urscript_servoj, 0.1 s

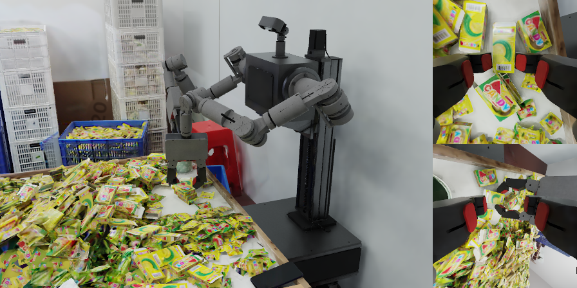R joints 146 -68 -92 -95 -96 -125 54, 396 -159 168, 3 69 -72, 5 72 69, 106. L joints -142 -115 150 -56 -47 87 40, 407 -62 21, -9 -31 -95, -95 32 -1, 33. Camera 903 1675 883, -32 -88 -34, -94 34 0
servoj([2.5454, -1.1796, -1.5971, -1.6659, -1.6683, -2.1757, 0.9421]) # right
rq_move(0) # right
servoj([-2.4870, -2.0006, 2.6195, -0.9729, -0.8167, 1.5176, 0.7027]) # left
rq_move(175) # left

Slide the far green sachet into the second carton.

servoj([2.5472, -1.1792, -1.5972, -1.6593, -1.6714, -2.1690, 0.9336]) # right
rq_move(1) # right
servoj([-2.4790, -1.9994, 2.6246, -0.9692, -0.8135, 1.5084, 0.7056]) # left
rq_move(198) # left
